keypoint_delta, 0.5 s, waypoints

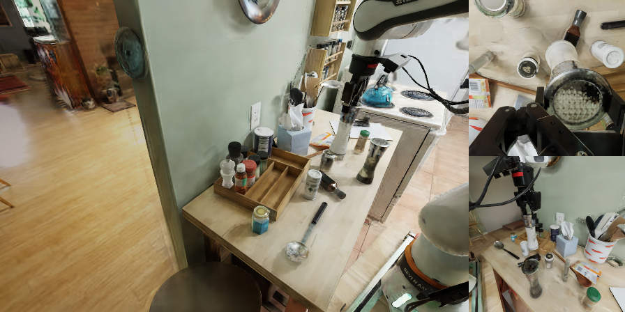R 390 303 726, 0 100 0, -71 0 -71, 65. Camera 629, 0 57 82, 100 0 0

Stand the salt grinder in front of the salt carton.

R325590606464499479535499523
